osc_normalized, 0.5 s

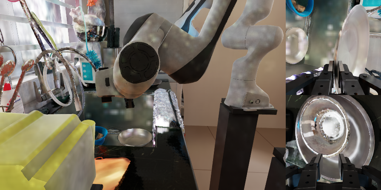R 437 -442 110, 52 7 -85, -85 -5 -53, 24. L 534 94 120, 22 -88 -41, 15 -39 91, 6. Camera 432 704 296, 7 -95 -29, -100 -7 0

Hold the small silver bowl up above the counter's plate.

[-0.039, -0.091, -0.046, -0.008, 0.035, -0.131, 0.44, 0.000, 0.000, 0.000, 0.000, 0.000, 0.000, 1.00]
